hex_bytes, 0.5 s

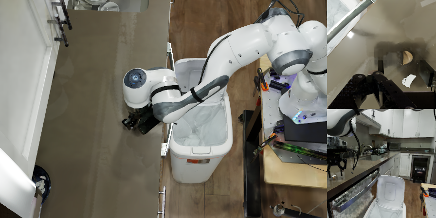R -81 1386 647, 0 100 3, -74 2 -67, 57. Camera 1403, 1 89 45, 100 -1 0

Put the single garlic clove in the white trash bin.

7FE8027FF7FE80A80A571
